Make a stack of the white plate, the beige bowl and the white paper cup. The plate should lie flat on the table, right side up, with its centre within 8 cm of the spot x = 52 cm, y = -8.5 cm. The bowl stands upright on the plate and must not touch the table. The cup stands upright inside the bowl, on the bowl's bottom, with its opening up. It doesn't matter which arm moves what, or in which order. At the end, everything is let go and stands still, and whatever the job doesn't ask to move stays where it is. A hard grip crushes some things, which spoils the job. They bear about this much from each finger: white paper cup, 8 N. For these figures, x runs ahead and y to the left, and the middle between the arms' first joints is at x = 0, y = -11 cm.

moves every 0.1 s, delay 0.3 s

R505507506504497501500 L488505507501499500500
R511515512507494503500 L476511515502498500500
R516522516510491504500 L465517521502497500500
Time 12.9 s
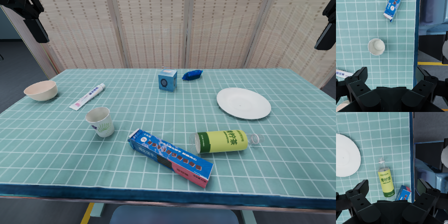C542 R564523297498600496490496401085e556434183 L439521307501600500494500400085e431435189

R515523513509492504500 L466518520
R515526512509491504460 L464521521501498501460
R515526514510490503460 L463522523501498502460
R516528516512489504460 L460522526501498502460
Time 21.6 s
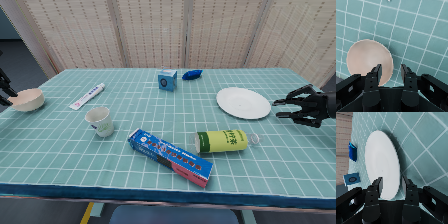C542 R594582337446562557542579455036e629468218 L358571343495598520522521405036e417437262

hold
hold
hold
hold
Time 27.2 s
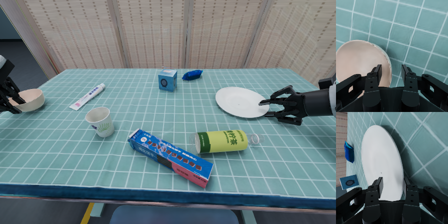C542 R588587344446563556541578453036e631473228 L358581344495598520522521405036e414442269

hold
hold
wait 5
R499500499500500500464 L501499499500500500464
R499500499500500500464 L501499499500500500464
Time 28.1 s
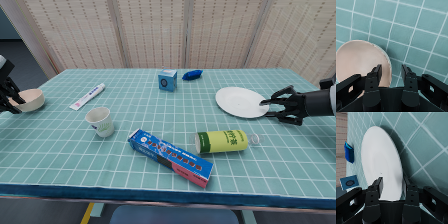C542 R588587344446563556542578453036e631473228 L358581344495598520522521405036e414442269

R499500499500500500467 L501499499500500500467
R499500499500500500476 L501499499500500500476
R499500499500500500485 L501499499500500500485
R499500499500500500492 L501499499500500500494
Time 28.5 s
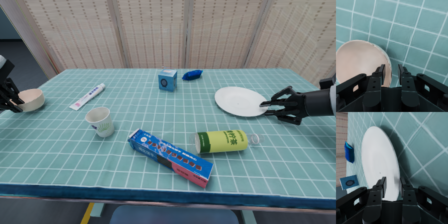C542 R588587344446563556542578453015e631473227 L358581344495598520522521405015e414442269

R500501499500500500493 L501500499500500500495
R500502499500500500493 L501500499500500500495
R500502499 L501500499500500500495
R500502499
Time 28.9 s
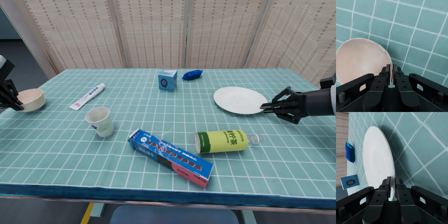C542 R588586343445562556542578454007e631472227 L358581344495598520522521405005e414442269

R500502499
R500502499
R500502499
R499478499500499500493 L503485499
R499454499500497500493 L506469500
R497441498499495500493 L513464500
R495438496497494499494 L520463500
R494445492495494498495 L525468498
R494461490494495498500e468455490 L520478496
R487464490494495498500 L522484495
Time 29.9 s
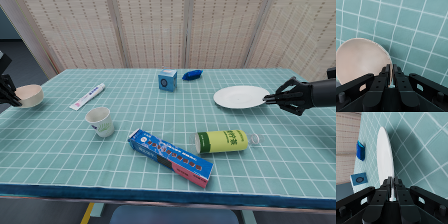C542 R587575345443559558542581459004e629468223 L359575345494597522522522405005e416440266

R481464491495494499496 L523487496
R475460492495493499496 L527487497
R480468493495494499496 L522489497
R475472492495495499496 L523489497
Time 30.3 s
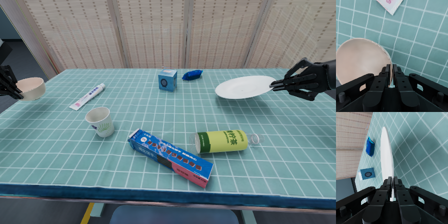C542 R585561345441560554545580461004e621457219 L367569346495597522522523405005e420436260

R469476492495494499496 L524490497
R461474492495494500496 L526490497
R467480493495495500496 L521491498
R464484494495495499496 L522492498
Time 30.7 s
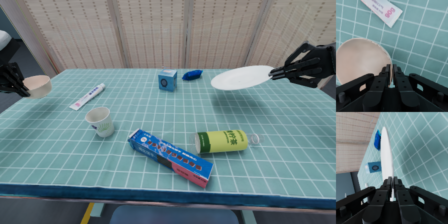C542 R579552344439560551547580463004e617452217 L373567346495597522521522405005e422434257

R461488494495495499496 L523493498
R454488494495494500496e488490507 L526493499
R462491495495495500496e490492507 L521494499
R460494496496495500496 L522494500
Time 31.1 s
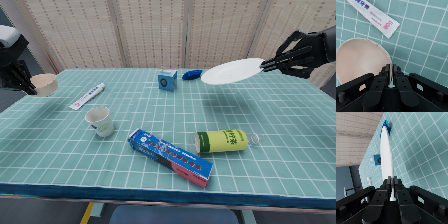C542 R567545344436560547550580467004e614448216 L382565346496598521522522405005e425432254

R457497497496495499496 L523494500
R451497498497495499496 L526494501
R458498500497497499496 L521494501
R456500501497497499496 L523495502
